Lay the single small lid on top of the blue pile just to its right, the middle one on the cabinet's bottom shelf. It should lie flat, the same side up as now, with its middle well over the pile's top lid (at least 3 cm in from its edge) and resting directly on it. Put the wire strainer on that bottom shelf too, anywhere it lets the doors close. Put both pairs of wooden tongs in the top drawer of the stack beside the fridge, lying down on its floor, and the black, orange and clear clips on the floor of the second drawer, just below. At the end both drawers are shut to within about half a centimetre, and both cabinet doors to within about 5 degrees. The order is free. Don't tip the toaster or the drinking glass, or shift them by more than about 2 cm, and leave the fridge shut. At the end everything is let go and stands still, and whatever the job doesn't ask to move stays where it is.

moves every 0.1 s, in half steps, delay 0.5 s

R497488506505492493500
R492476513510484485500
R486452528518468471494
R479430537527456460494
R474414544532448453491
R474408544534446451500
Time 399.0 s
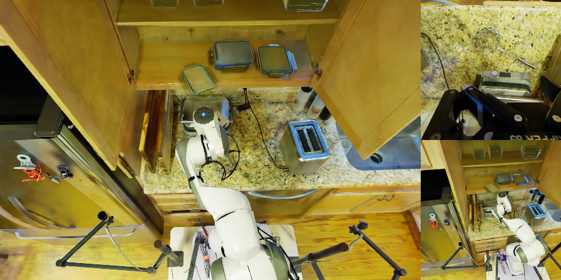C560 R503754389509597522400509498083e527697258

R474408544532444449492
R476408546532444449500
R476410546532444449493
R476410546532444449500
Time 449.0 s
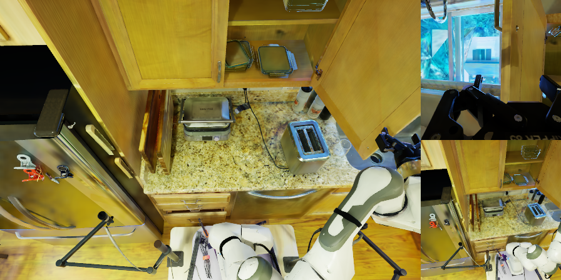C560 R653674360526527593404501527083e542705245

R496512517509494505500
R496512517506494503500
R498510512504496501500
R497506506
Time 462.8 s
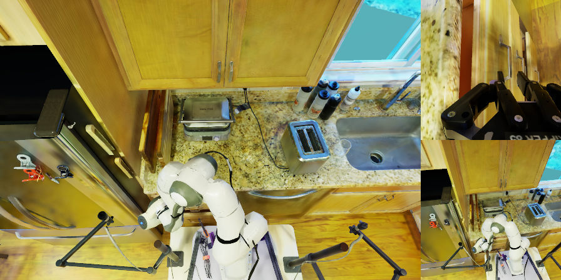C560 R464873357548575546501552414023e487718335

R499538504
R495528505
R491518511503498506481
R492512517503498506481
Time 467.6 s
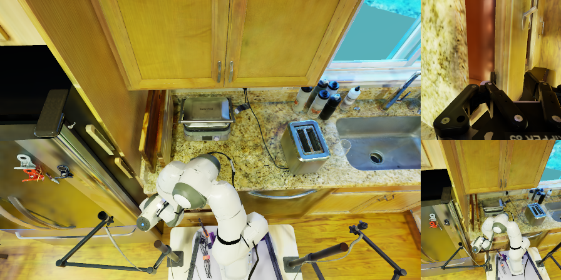C560 R437868357512585551501552414044e490713332

R500500500500500500500
R500500500500500500500
R500502514
R502502514
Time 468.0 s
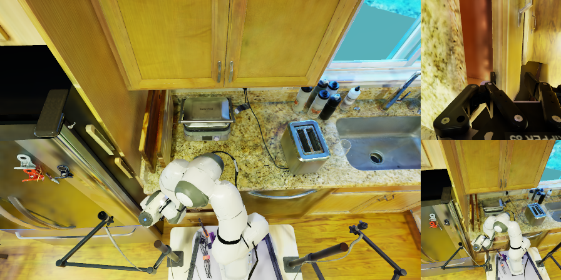C560 R436868355507590544497544410044e492711332

R502502516
R502502516
R502496528506496497500
R501492540507492493500
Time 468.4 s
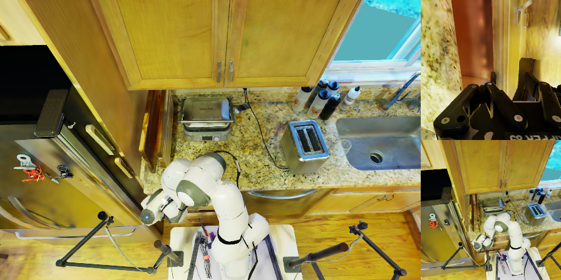C560 R436868353505592540497540408044e494711332

R498496549509492493500
R500502559509492493500
R501506550509494493500
R502512542507494493500
R500522532507494495500
R500532528507494495500
R501532526507494495500
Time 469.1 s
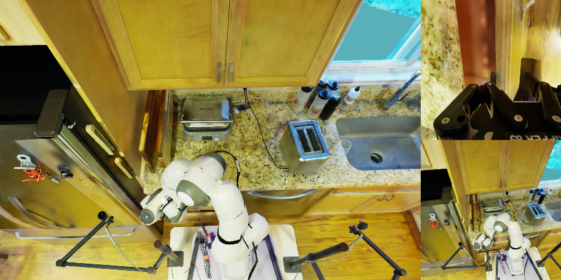C560 R435867354505591541498541409044e494711333

R499528526508496497500
R497518527508498497500
R498508529508498499500
R497502508502496502500
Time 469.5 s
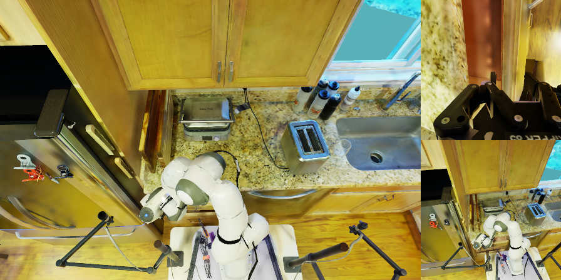C560 R435869356506591541499541409044e493712334

R498498486495496505500
R497498464487494508500
R499496446481494509500
R500496421473494510500
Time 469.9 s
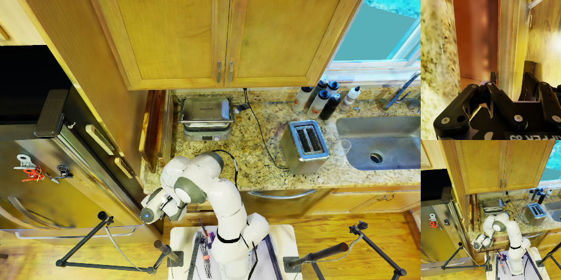C560 R435873356506591540501540409044e492715336

R501494401467494508500
R501492387462494505500
R502492379462494503500
R502492397468494502500
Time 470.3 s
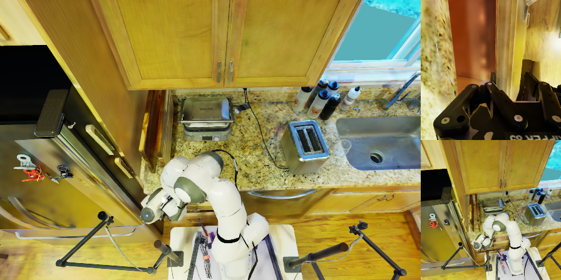C560 R435873354505592538500538408044e492715336

R503492417474494501500
R506492437480494501500
R506492453484494500500
R506492471488494502500
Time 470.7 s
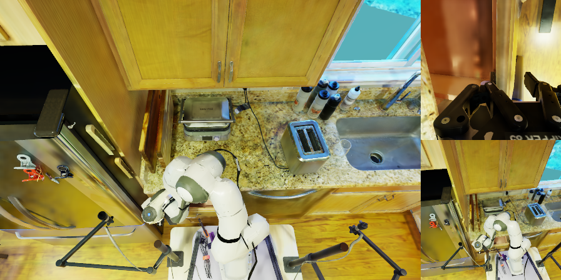C560 R434873343501597525499525403044e494714336

R506494485492494501500
R505494493494496501500
R506494497
R506494497
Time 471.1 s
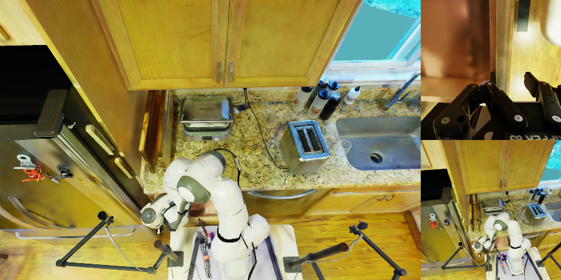C560 R434872330501599513499513401044e494713336

R506496497496494501500
R506496497
R506498497
R506498497
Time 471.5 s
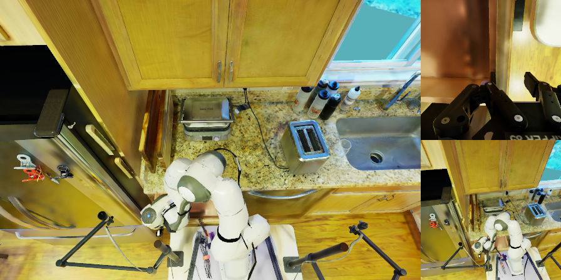C560 R434872327500599510500510401044e494713336

R504498499
R504498499
R504500499
R504494512
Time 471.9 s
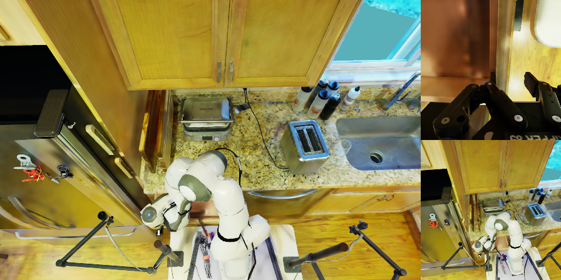C560 R434872327500600509501509400044e495713337

R503488526
R504456528
R502428528
R513404553508506499500
